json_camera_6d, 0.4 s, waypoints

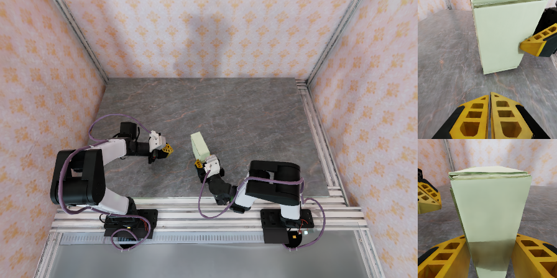R -19 85 827, -39 -73 56, 92 -35 20, 41. L -163 49 848, 88 7 47, 19 86 -48, 0. Camera 851, 0 -49 -87
{"right": {"position": [-0.019, 0.085, 0.827], "rotation": [-0.053, -0.595, -0.802, 0.918, -0.345, 0.195], "gripper": 0.041}, "left": {"position": [-0.163, 0.049, 0.848], "rotation": [0.432, -0.507, -0.745, 0.185, 0.859, -0.477], "gripper": 0.000}}

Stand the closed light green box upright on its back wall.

{"right": {"position": [-0.019, 0.070, 0.805], "rotation": [-0.125, -0.724, -0.679, 0.917, -0.346, 0.199], "gripper": 0.039}, "left": {"position": [-0.163, 0.049, 0.848], "rotation": [0.432, -0.507, -0.746, 0.184, 0.859, -0.477], "gripper": 0.000}}
